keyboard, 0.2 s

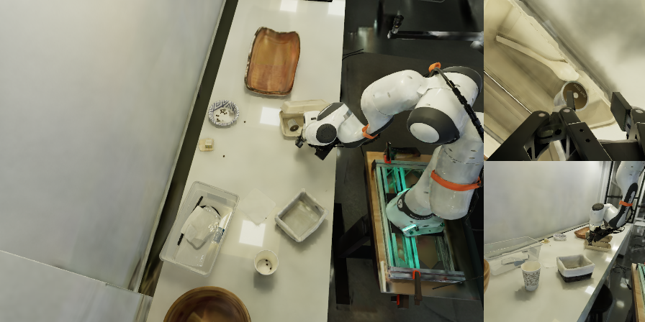R 274 1215 763, -5 85 53, -62 39 -68, 43. Camera 1303, 0 89 46, 100 0 0

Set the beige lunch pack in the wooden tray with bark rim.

> d3 f4 s1 i2 q10 l6 x7
